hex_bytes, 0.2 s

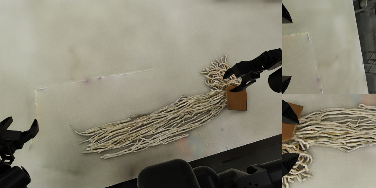R 403 980 350, -33 93 -13, -33 1 94, 57. L -477 925 185, 5 57 82, 100 3 -8, 94. Camera 1124, 0 96 30, 100 0 0

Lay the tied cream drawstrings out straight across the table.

8488556F8805876819262800800800800800800000
